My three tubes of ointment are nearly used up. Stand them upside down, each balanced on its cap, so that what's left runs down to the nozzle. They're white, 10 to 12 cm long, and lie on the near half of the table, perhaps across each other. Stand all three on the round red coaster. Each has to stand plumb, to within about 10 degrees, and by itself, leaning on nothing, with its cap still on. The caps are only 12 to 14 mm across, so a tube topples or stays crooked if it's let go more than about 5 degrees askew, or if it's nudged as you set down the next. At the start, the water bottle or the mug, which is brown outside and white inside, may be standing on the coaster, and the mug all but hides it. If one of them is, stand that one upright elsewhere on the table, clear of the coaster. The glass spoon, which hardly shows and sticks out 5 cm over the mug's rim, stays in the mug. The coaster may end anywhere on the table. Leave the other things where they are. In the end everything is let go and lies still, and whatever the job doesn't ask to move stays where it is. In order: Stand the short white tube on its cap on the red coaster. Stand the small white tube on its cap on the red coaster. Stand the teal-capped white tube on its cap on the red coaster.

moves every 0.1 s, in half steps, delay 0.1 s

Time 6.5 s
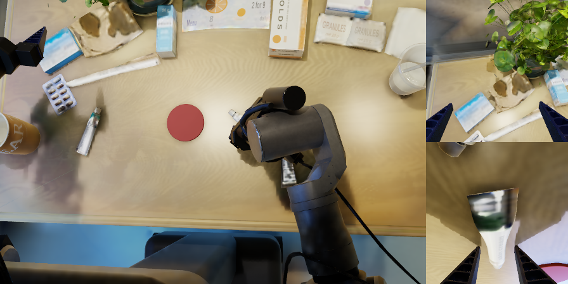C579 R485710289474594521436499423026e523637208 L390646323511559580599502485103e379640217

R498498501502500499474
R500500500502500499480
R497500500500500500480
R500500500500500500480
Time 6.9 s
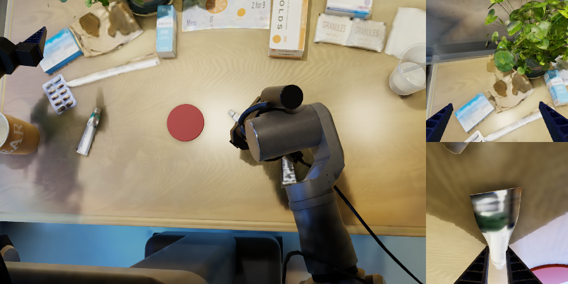C579 R485710289475594521436500423021e523637208 L390646323511559580599502485103e379640217

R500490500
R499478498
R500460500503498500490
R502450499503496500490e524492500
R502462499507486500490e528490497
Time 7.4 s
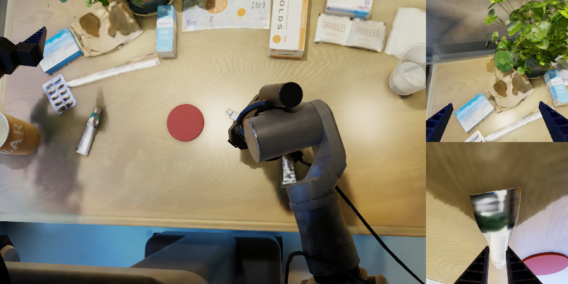C579 R485703289474594521437500422004e524636208 L390646323511559580599502485103e379640217

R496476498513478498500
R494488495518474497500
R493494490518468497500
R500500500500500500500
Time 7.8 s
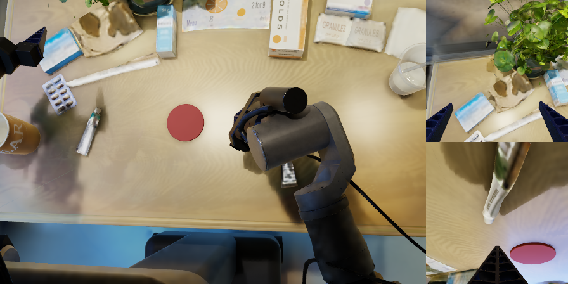C579 R483700288471592526451509413000e528635207 L390646323511559580599502485103e379640217

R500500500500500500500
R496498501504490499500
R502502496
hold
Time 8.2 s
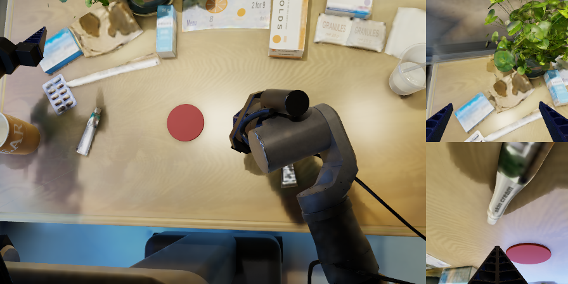C579 R483700288470592526454510412000e529634206 L390646323511559580599502485103e379640217

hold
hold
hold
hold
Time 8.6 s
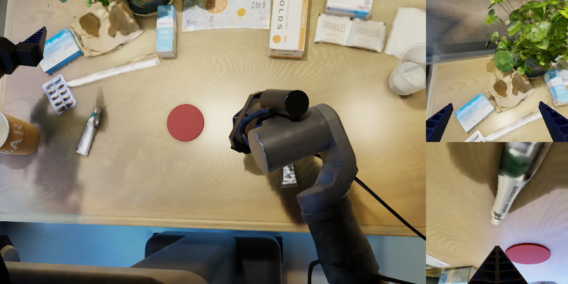C579 R483700288470592526454510412000e529634206 L390646323511559580599502485103e379640217

R505502496500504500540
R510504493497510500540
R519506489491520501529
R523508484490526503509
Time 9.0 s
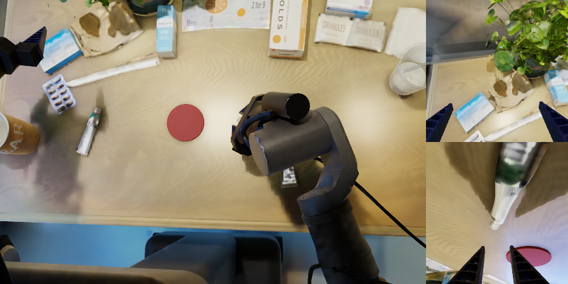C579 R485701287472592526449508414035e529634204 L390646323511559580599502485103e379640217

R527512480490530503500
R526512478490532503500
R519518489493524500500
R508522494496514501500
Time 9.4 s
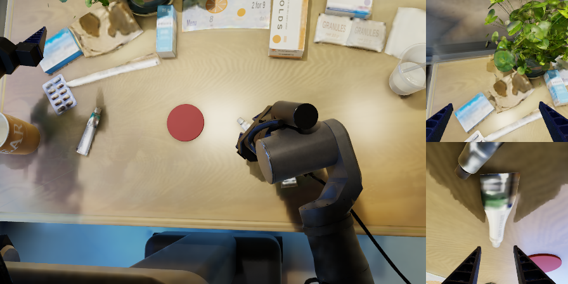C579 R490704283476594524432501427039e527635200 L390646323511559580599502485103e379640217

R503516498497508502500
R500514500
R496514505
R495514506
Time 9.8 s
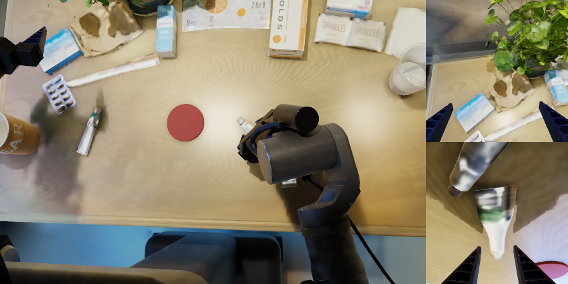C579 R491707282476594523429500429039e525635199 L390646323511559580599502485103e379640217

R495512506
R495512506
R496506505
R498506504
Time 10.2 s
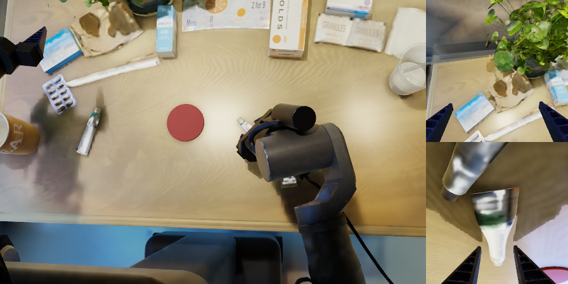C579 R490709283476594523429499429039e524636200 L390646323511559580599502485103e379640217

R496508505
R495506504502500499461
R497500502502500499461e510498503
R497498502501500502475e511496502
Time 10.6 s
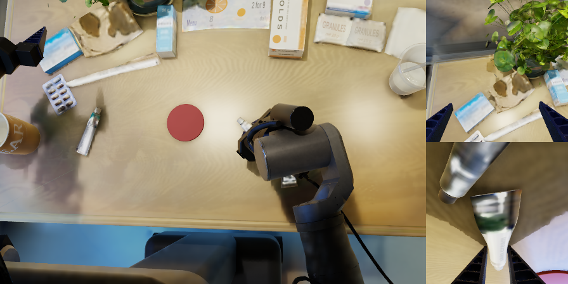C579 R490710283477594524429500429023e524636201 L390646323511559580599502485103e379640217

R500498503500500500480
R500500503500500500480
R500500503500502500480
hold
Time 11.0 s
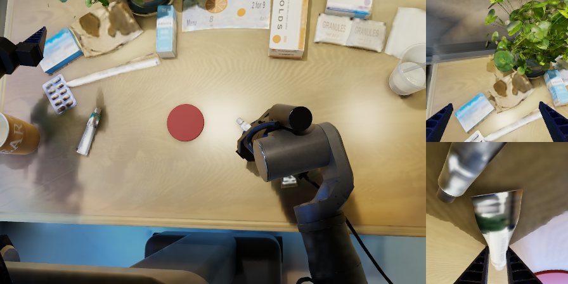C579 R490710284476594524429500429021e525635201 L390646323511559580599502485103e379640217

hold
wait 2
R500488500
R500476500
R502460499502496499490
